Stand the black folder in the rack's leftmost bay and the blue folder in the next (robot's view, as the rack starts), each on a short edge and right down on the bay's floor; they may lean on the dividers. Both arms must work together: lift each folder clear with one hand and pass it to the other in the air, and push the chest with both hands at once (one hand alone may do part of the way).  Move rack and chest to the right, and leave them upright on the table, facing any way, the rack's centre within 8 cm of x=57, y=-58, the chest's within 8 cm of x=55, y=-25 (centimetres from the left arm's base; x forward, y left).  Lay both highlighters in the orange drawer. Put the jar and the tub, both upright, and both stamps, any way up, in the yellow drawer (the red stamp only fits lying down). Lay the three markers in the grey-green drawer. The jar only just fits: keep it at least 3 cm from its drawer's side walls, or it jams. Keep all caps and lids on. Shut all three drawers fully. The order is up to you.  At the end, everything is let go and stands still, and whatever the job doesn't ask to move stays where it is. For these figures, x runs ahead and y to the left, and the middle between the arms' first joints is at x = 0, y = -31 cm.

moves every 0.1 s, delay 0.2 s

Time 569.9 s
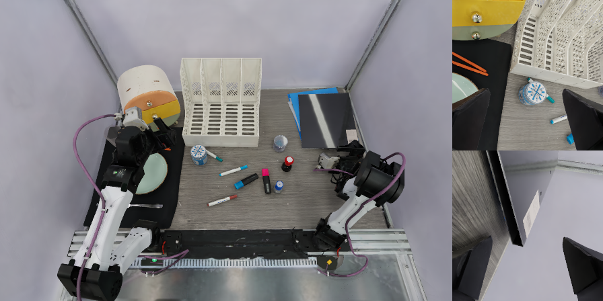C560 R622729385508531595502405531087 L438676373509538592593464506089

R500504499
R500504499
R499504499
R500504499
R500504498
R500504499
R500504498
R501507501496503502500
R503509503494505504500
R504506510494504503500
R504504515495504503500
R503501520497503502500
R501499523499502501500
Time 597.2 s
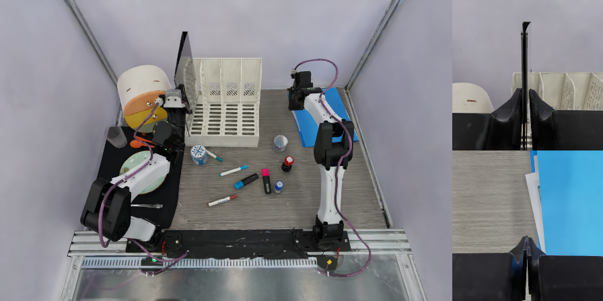C560 R569726440501578563600500499000 L456650406504460591600501496008

L502498511
L501494505503500498493
L500491501504500498493
L500490500504500498493
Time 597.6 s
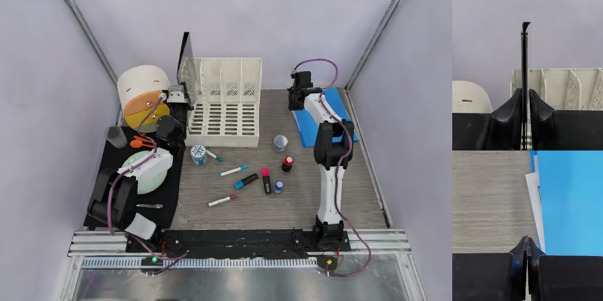C560 R569726440501578563600500499000 L457653411504462592600502496008

L500490500504500498493
L500490500504500498493
L500491500504500498493
L500494500
L500497500
hold
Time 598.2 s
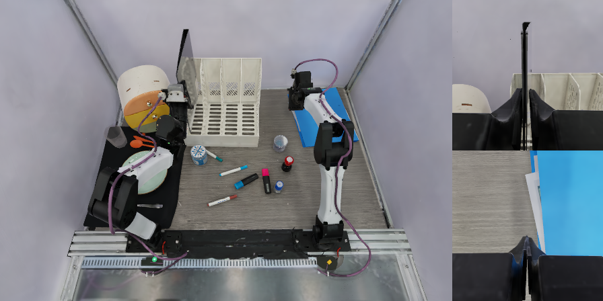C560 R569726440501578563600500499000 L457651411503459591600501496008

hold
hold
hold
hold
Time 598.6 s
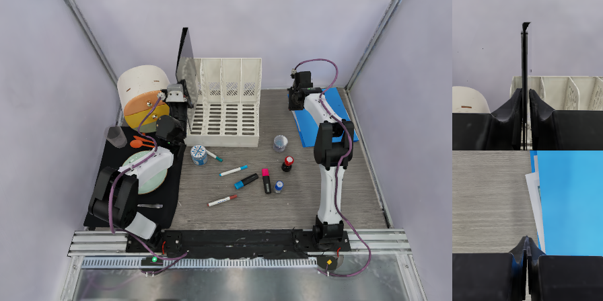C560 R569726440501578563600500499000 L457650411503458591600500496008

L499505502
L499509503
L499510504501500500493
L499510503
L499512501
L499514499
L499520498
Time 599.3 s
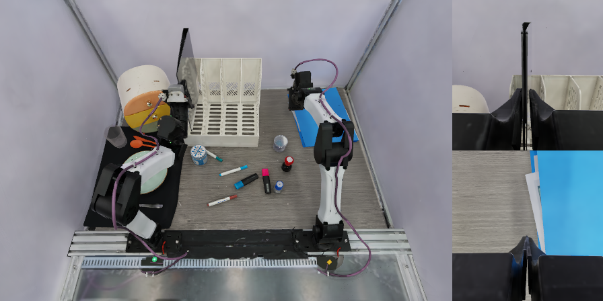C560 R569726440501578563600500499000 L457652413503457590600499497008

L499528498
L500530499496500501493
L500527499496500502493
L499518498497500501493
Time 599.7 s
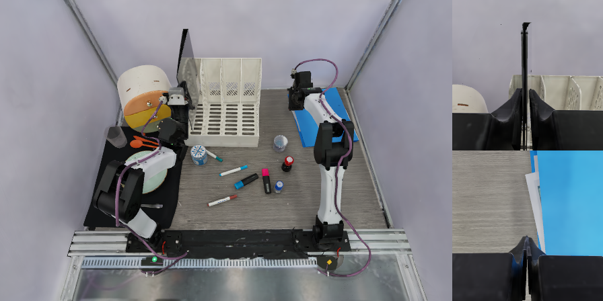C560 R569726440501578563600500499000 L457655413502456590600499497008

L499513497
L499512498
L499513498497500501493
L499514498496500502493
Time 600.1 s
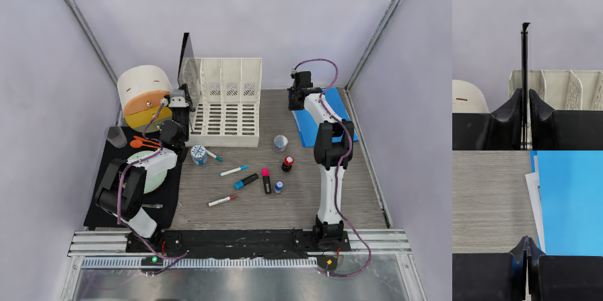C560 R569726440501578563600500499000 L457657413502456590600499497008

L499515499496500502493
L499513499497500502493
L500507499
L500503500
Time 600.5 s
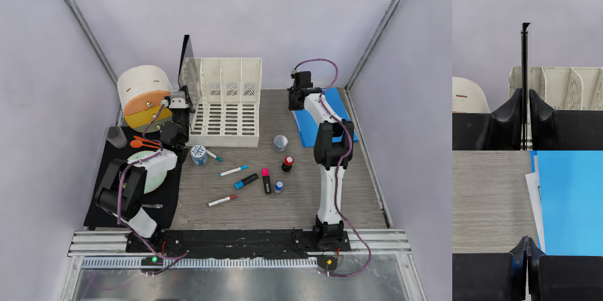C560 R569726440501578563600500499000 L457659412503458591600499497008

hold
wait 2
L499505498502500500493
L499510496503501500493
L499518496503501499493
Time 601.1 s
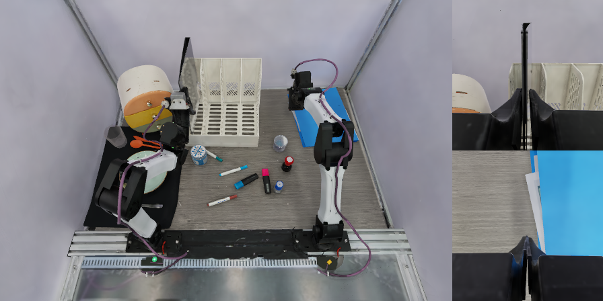C560 R569726440501578563600500499000 L457660412503458591600500496008

L499523497
R500513504501500500500 L500529499500500499493
R500527508503500500500 L500532500498500500493
R500537506502500500500 L500529501496500500493
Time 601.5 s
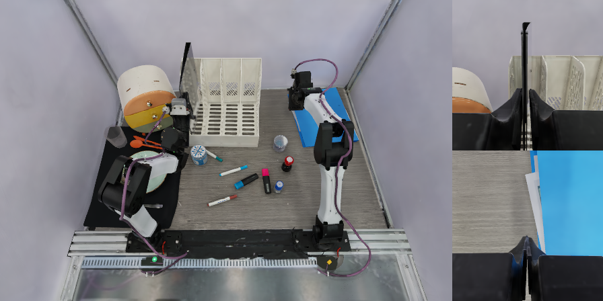C560 R569726440501578563600500499000 L457667411504458591600500496008

R500542503500500500500 L500526501495500500493
R500529502 L500516501496500500493
R500515503501500500500 L500509501
R500508502 L500507501
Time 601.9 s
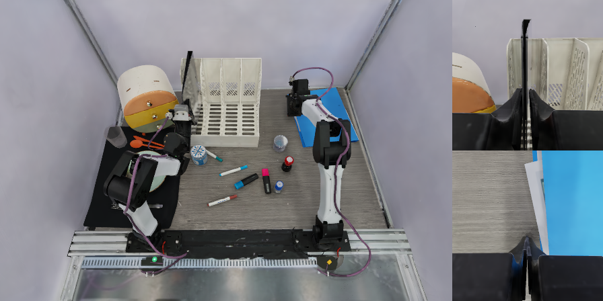C560 R569737440501579561600500499000 L457675411505461592600501496008

R500509499 L500506501
R500509499 L500506501
R500509498 L500506501
R501509498 L500506501
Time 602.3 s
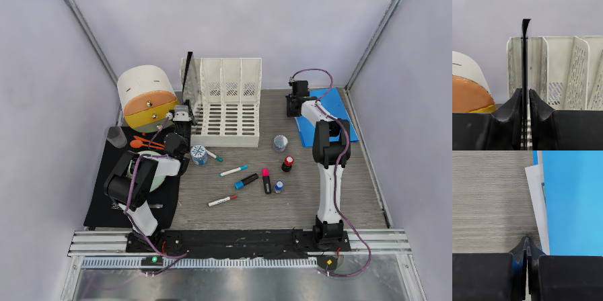C560 R569738441501578563600500499000 L457676411505462592600501496008

R500509498 L500506501
R500509498 L500505501
R500509497 L500505501
R501508496 L500503501
R501508496 L500503501
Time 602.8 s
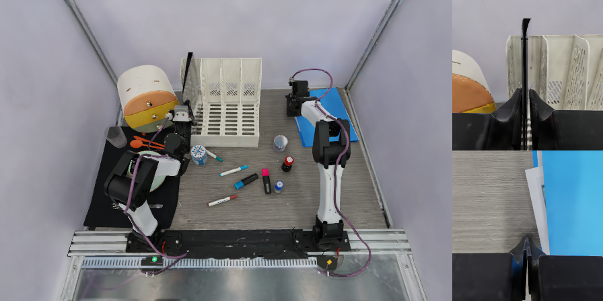C560 R569738441501577564600500499000 L457677411505462593600501495008

R500508495 L499502500
R500508495
R500508495
R501508496
R501508496
R500508496
R500508496
R500508496
R501508496
R512511494495497500500 L500501500500500500540
R524515492493494500500 L500501500500500500540
R536515495493494501500 L500501501500500500540
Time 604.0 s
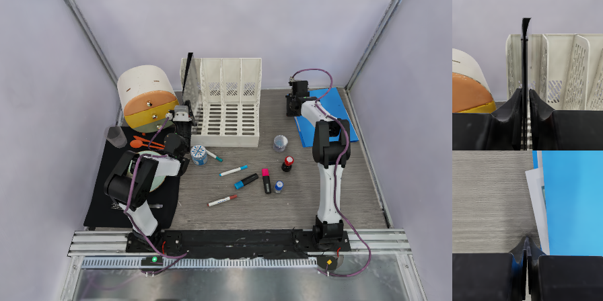C560 R569738441501577564600500499000 L457677411504463593600500495010

R548514497493496500500 L501500501500500500511
R557514499493500498500 L499517485489498500507
R559513499494501498500 L498533470477497500500
R558512498494503496500 L507518451476504497500
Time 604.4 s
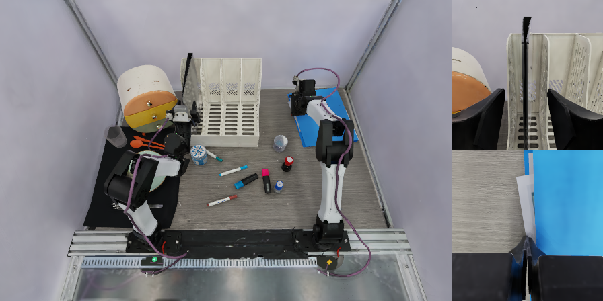C560 R574738444493576565600504506000 L456678411504464593600501496053

R556510498495505496500 L520487439482512492500
R550508496495506495500 L514469437482515481509
R545507495495506495500 L505475439477515475509
R500500500500500500500 L500500500500500500507
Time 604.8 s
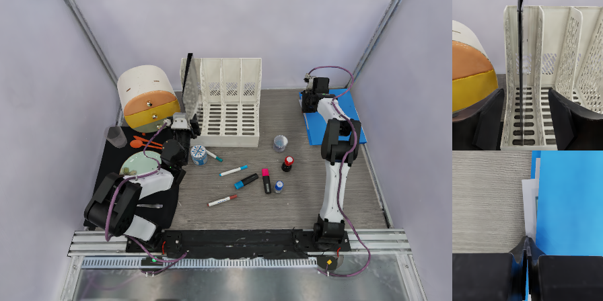C560 R586738447493575566600505505000 L458678397507480598600496492055

R500500500 L500500500500500500500
L504509512502498505500
R503501498 L498499496
R501501498 L495466491509500496500
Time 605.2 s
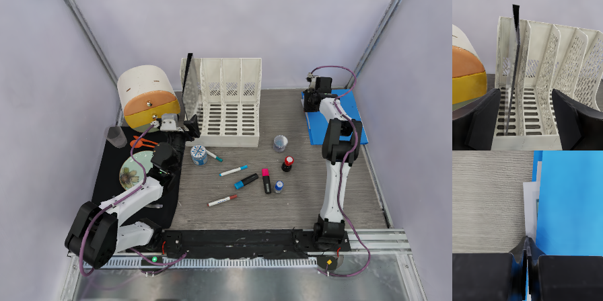C560 R588737448493574567600505505000 L459675390511485598598486487063

R501501498 L497476495506500498500
R501501498 L499486499504500499500
R501501497 L499488499503500499500
R501501498 L499488499503500499500
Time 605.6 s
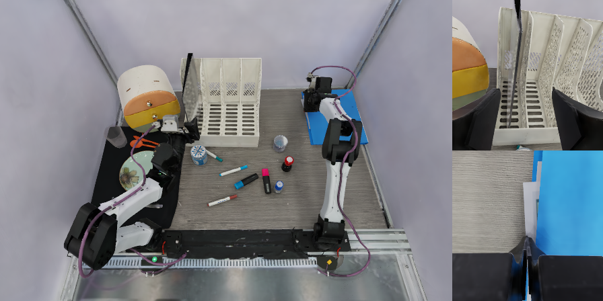C560 R588737448493574567600505505000 L458674389511484598598486487063

R508501498 L504493491494506492500
R516502498499498499500 L510498484485513484500
R522502497499499499500 L511489470480518475511
R527501497499501499500 L511484460477521468511
R527501497499503499500 L512483452474524465515
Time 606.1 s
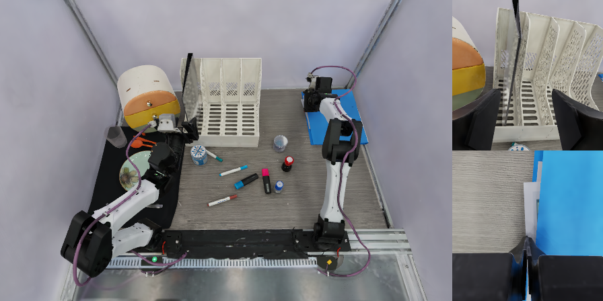C560 R588737448491574567600506507000 L458670386514486598596478483064

R528501497499504498500 L512484449472525464508
R526501497499504497500 L514487448470527463513
R524501497498504496500 L516488448468528463508
R519487492496503495500 L517488447467529463506
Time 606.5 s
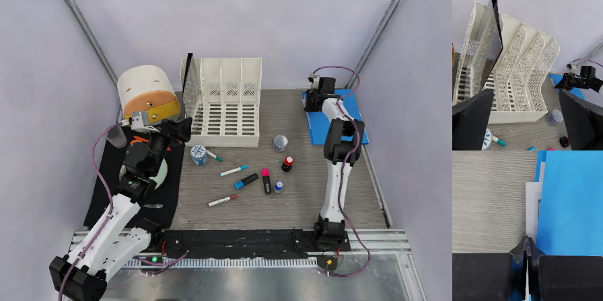C560 R589737448488573567599509509000 L457654372528490596579445472081

R515473488495501493500 L517483446468530462500
R522460496500500490500 L516478445470530462500
R528447505507499488500 L515473444472531461500
R535444502510492481514 L513469446475529463500
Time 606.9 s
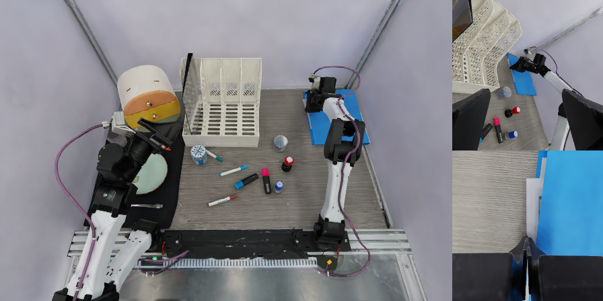C560 R589738446488575565599508509000 L456644358544496590548417472087

R542441495513486475508 L511467448478528465500
R551442478512479468512 L509477463481523472500
R558442463511474463500 L507488477483518479500
R566443458512471459513 L507495487487514486500
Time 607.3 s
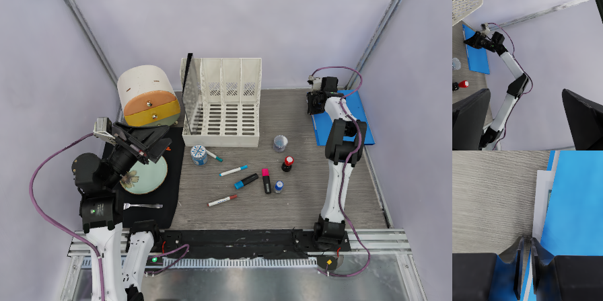C560 R593738442490579561598497520008 L455632344558491581513403480087

R573445458513470456510 L507497492492510492500
R565447462514467457515 L505499496495506495500
R552448466514463457509 L502499499497504497500
R547449467514461457515 L501500501497503498500
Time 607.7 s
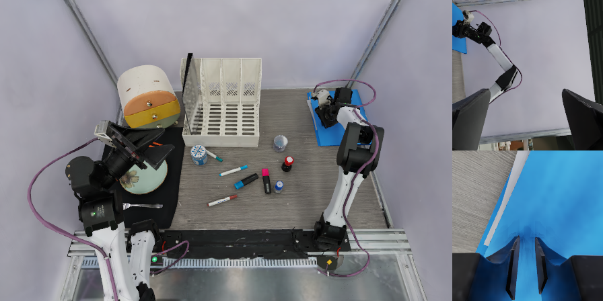C560 R608735422496582557584471547021 L456630340565491575498401490087

R549451466514462457509 L501500501498502498500
R551455464513464459515 L500501502
R550461462511466460509 L500501503
R550464474510472466511 L499502504
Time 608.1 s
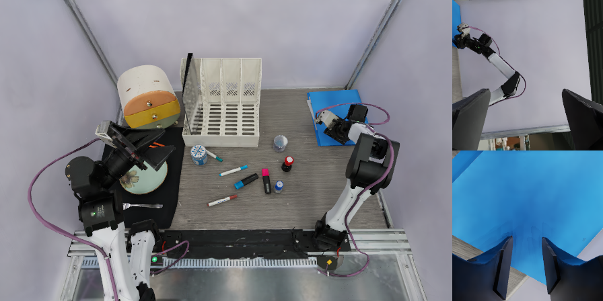C560 R620734405503581558550449570037 L457629339567491574496400491087

R550467485510478472505 L499502503
R546465507512484479500 L499502503
R540467518513489485500 L500502501
R535475521512494489500
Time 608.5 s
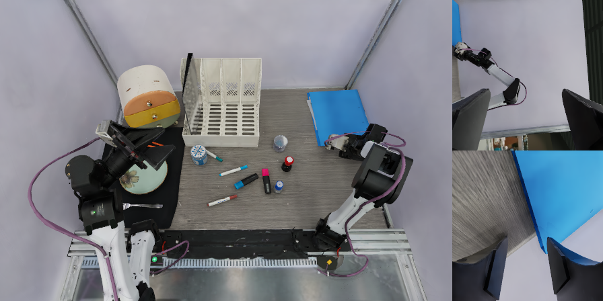C560 R634735390509581558519442579049 L457629340567491574495400492087

R536480523511497492500
R500500500500500500500 L500500500
R500500500500500500500
R493500495
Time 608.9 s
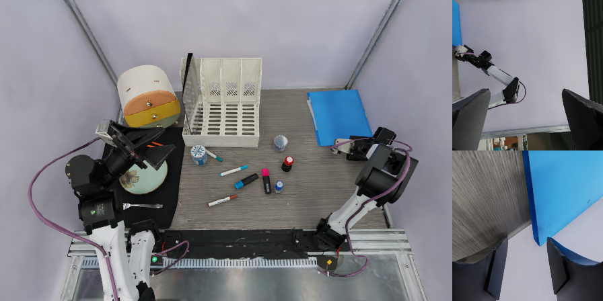C560 R642736391511578561510438578048 L457629340567491574495400492087

R495499494
R495499494498501502500
R495499494498501502500
R501494494499500503500
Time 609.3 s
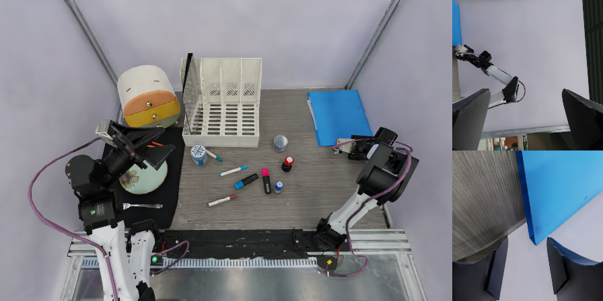C560 R643736391513577563509436577048 L457629340567491574495400492087

R507489495501500503500
R516486499503501502500
R525483505504502500500
R524489506503503500500
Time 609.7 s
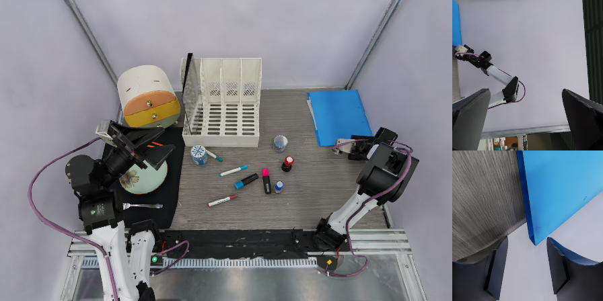C560 R643736391512577563508436576048 L457629340567491574495400492087

R519497507502502500500
R510498507
R504501506501500501500
R501501505
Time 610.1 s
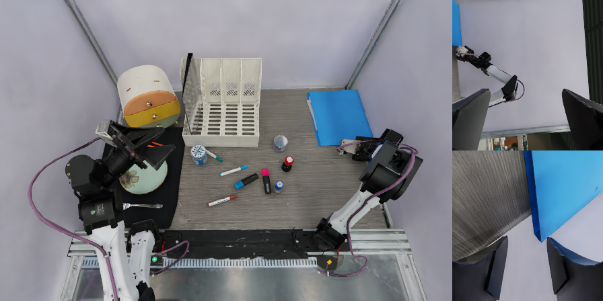C560 R648738391513577562511436576048 L457629340567491574495400492087

R499502503500500503500
R497501501499500504500
R496501500499500505500
R495501500499500505500
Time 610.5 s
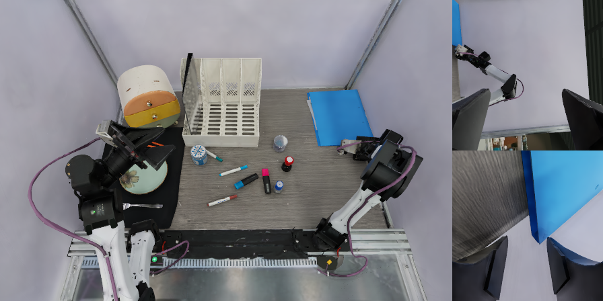C560 R650739392515576564509435575048 L457630340567491574495400493087

R495501500499500505500
R495501500499500505500
R495501499498500505500
R494500499498500505500
